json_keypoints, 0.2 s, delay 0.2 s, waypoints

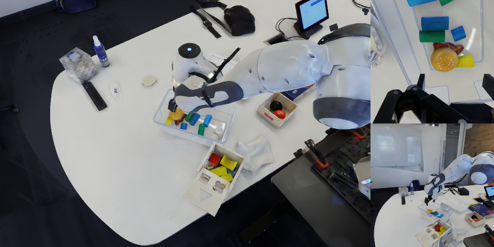R 665 375 139, 19 2 -98, -38 92 -6, 88. Camera 122 690 968, 45 -28 -85, -55 -84 -1
{"arm": {"points": [642.8, 372.7, 256.4, 685.9, 325.0, 141.7, 644.9, 424.5, 135.5]}}

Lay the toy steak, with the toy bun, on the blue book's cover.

{"arm": {"points": [643.4, 372.3, 196.5, 686.6, 325.3, 81.5, 644.2, 424.2, 75.7]}}
